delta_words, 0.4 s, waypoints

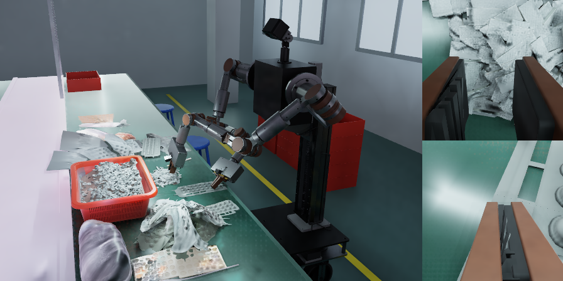R 15 851 1699, -62 56 -55, -66 0 75, 0. L -194 801 1776, -30 95 13, -31 -22 93, 19. Camera 876, 0 34 94, 100 0 0

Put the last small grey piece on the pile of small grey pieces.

L right 66 down 21 near 63 tipnear 12 cw 20 tipright 5 open 1
